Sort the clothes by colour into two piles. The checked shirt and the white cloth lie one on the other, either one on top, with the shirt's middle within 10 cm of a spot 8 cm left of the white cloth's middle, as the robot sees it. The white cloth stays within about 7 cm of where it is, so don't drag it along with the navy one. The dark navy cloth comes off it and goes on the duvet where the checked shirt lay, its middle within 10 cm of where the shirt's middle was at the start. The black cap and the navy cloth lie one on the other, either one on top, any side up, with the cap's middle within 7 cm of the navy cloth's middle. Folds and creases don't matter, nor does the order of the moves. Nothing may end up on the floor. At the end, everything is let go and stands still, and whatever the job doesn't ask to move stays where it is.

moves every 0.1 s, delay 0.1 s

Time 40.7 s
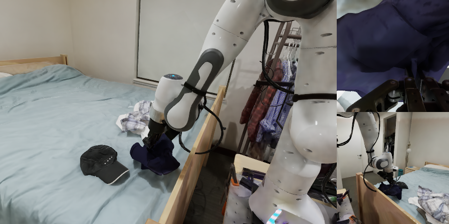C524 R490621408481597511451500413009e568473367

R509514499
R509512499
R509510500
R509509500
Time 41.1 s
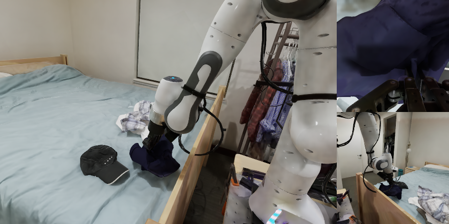C524 R490623407480597511451500413009e567474368

R509508500
R509508500
R509508499
R508506499
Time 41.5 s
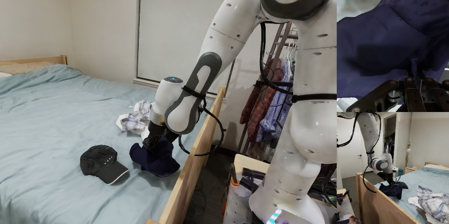C524 R490623408480597512451500413009e566474368

R507504498
R505503498
R504502499
R503501499
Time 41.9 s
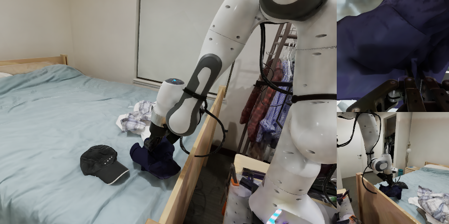C524 R492624408480597512450500413010e565475368

R502501499
R502501499
hold
R501500499500500500531
